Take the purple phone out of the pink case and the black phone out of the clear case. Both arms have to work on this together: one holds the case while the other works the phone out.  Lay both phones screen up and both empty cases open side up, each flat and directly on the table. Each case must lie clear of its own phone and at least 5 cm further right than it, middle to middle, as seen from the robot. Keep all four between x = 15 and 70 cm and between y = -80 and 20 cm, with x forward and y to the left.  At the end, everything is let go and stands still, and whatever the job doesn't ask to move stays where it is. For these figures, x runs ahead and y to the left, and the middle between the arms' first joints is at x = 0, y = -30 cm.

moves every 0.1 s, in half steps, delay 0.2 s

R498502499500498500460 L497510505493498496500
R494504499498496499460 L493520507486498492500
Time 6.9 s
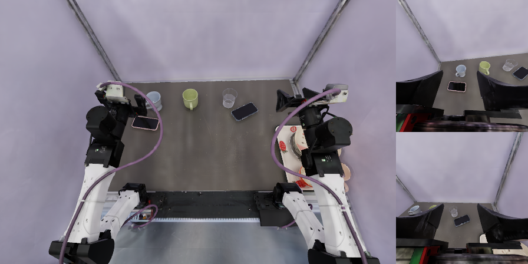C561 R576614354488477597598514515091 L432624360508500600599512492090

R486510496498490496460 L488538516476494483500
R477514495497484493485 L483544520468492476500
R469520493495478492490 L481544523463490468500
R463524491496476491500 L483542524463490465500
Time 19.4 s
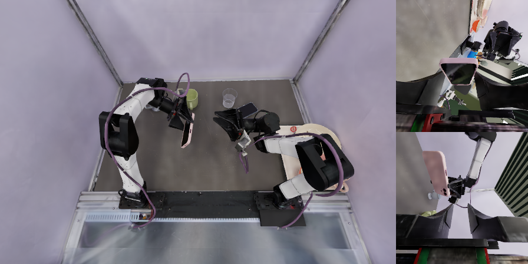C561 R510647345401489493511401503039 L485666348585548477548412495075

R485486521502506501500 L528414477496502469490
R486486522501506503500 L524418480495502471490
R485488524501506503500 L520420482494500472490
R481486523501506503500 L520422482494500472490
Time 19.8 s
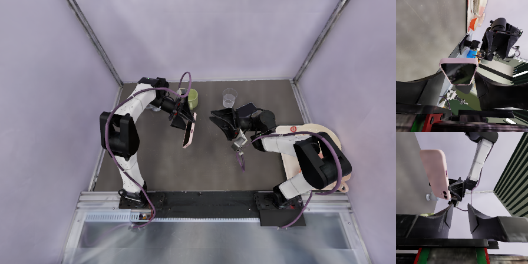C561 R507646346401489492511401501039 L487664348586545476545411492075

R482484522501506503500 L519424481494500472490
R488484519501506503500 L519424481494500472490
R493486519501506503500 L518426483494500475490
R497488517 L516438486492500479490
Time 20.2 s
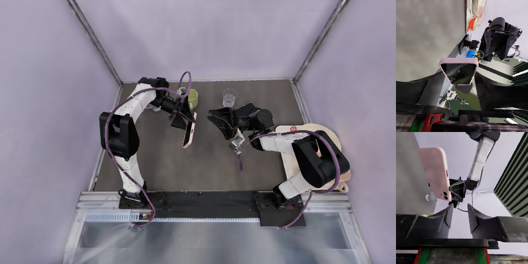C561 R505646347401489492511401501039 L488663347587544476543410492075

R497488517 L511456490492500483490
R497486517 L509478494490500486490
R496486514 L504492498492500490490
R497488512 L503500502494500494490
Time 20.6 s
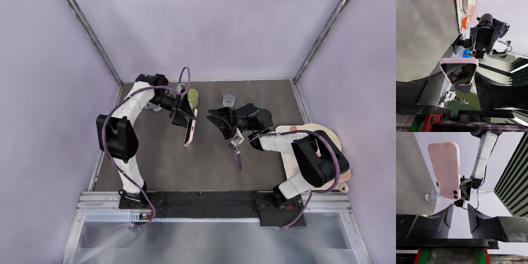C561 R504646347401489493511401501039 L489655346589538476537407492075

R497494508 L501504503
R500498504 L500510504
L500512504
L500512504
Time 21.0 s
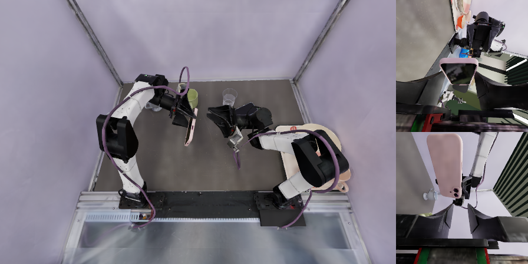C561 R504645349401488495512401500039 L490653345591533475533406494075

L500512504
L500512504
L500512504
L500510504
L499506502
L499504502
